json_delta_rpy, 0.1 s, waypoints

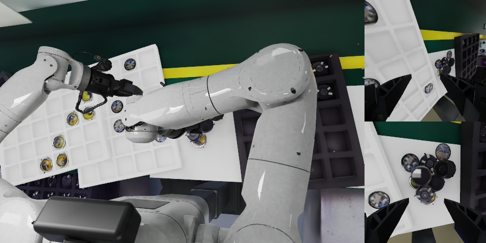R 238 8 79, 3 -19 -98, 0 -98 19, 77. L 359 187 115, -6 -54 -84, -9 -83 54, 75. Camera 143 -197 865, 15 27 -95, 4 -96 -27

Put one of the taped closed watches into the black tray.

{"right": {"position": {"x": 0.1, "y": 2.9, "z": -0.6}, "rotation": {"roll": 0.1, "pitch": 0.4, "yaw": -0.3}, "grip": 0.85}, "left": {"position": {"x": -0.2, "y": 0.3, "z": 0.1}, "rotation": {"roll": 0.0, "pitch": -0.1, "yaw": -0.1}, "grip": 0.85}}
